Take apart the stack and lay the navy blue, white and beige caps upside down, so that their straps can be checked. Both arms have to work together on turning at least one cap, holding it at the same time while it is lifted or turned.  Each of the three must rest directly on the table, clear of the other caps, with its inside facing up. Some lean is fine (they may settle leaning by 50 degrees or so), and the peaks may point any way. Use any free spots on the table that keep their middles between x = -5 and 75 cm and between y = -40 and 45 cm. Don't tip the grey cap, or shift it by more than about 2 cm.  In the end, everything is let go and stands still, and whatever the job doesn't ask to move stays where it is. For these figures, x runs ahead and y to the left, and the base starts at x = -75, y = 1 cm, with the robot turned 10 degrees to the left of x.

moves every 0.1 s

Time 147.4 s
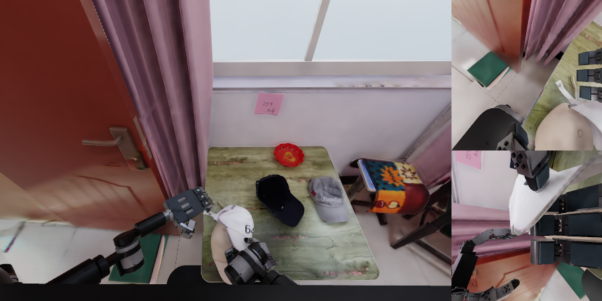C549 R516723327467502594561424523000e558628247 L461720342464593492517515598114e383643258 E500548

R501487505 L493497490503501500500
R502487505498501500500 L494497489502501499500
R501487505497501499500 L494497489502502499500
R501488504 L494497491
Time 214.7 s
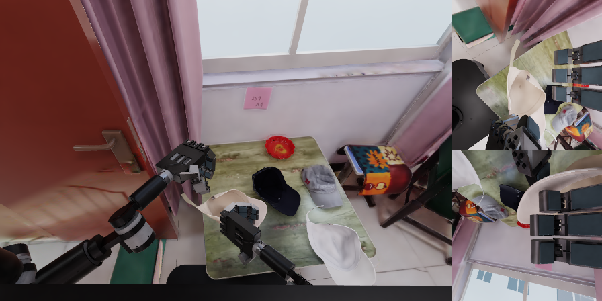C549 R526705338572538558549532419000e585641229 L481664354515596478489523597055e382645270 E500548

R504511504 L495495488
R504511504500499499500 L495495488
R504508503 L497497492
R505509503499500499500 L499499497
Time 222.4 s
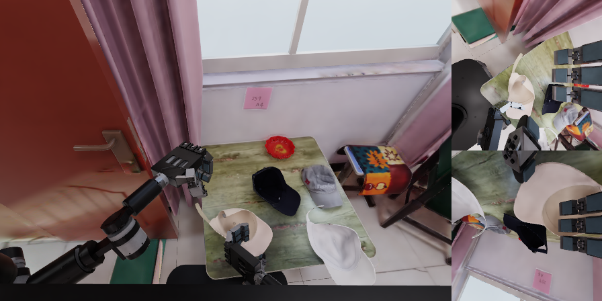C549 R531741323573535558553525419075e574640240 L479662350515596478489524597055e380645268 E500548

R499499491
R496486482
R495473470
R494463468500500500506
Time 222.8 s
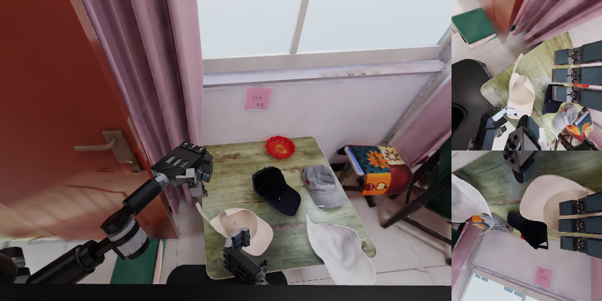C549 R530732314574535558552525418078e574635227 L479662350515596478489524597055e380645268 E500548

R496459472499500499506
R497452483500499499506
R498450490500500500507e521484462
R500472494e516494480
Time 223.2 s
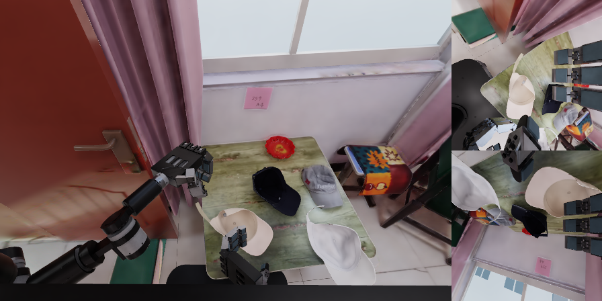C549 R527712308573535559553526419087e578627210 L479662350515596478489524597055e380645268 E500548

R500494498
R502502499
hold
hold
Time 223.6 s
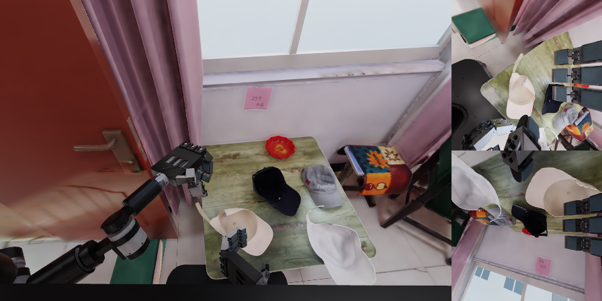C549 R527712307573535558553525419087e579627209 L479662350515596478489524597055e380645268 E500548

hold
hold
hold
hold
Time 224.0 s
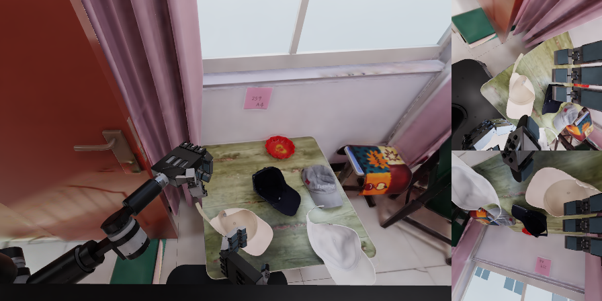C549 R527712307573535558553525419087e579627209 L479662350515596478489524597055e380645268 E500548

hold
hold
hold
hold
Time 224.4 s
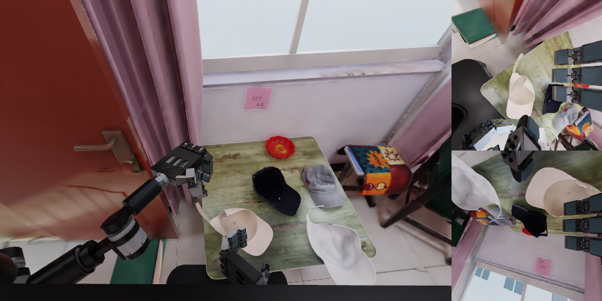C549 R527712307573535558553525419087e579627209 L479662350515596478489524597055e380645268 E500548

hold
hold
hold
hold
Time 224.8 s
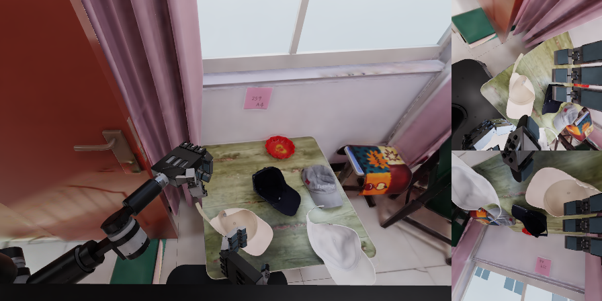C549 R527712307573535558553525419087e579627209 L479662350515596478489524597055e380645268 E500548

done
